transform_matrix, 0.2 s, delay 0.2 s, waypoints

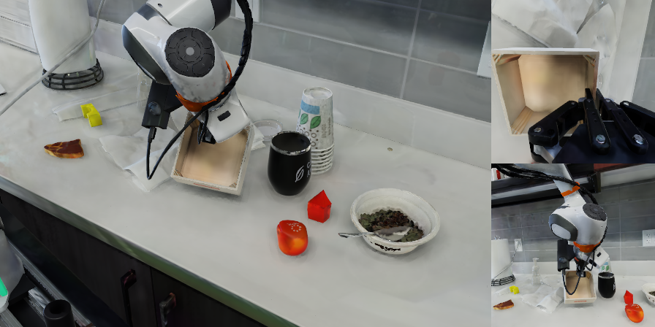R 485 -71 145, 55 45 -71, 64 33 70, 6. Camera -157 -792 687, 58 59 -55, 72 -70 1
matrix: -0.545 0.636 0.547 0.485 0.832 0.327 0.448 -0.071 0.106 0.699 -0.708 0.145; gripper: 0.006

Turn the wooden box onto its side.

matrix: -0.670 0.208 0.712 0.453 0.741 0.130 0.659 -0.096 0.045 0.970 -0.241 0.150; gripper: 0.000
